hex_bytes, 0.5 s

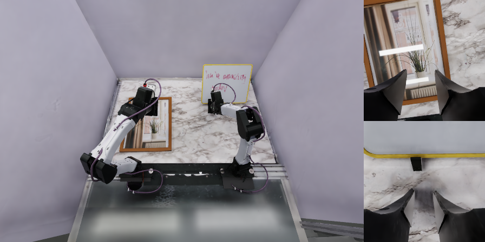R 229 939 630, -3 76 65, 100 2 2, 33. L -164 718 482, 10 70 71, 99 -2 -12, 48. Camera 959, 1 87 49, 100 -1 0

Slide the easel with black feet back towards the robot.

7E086D4907DA9557F083F88673B75C8278CA7D16E9
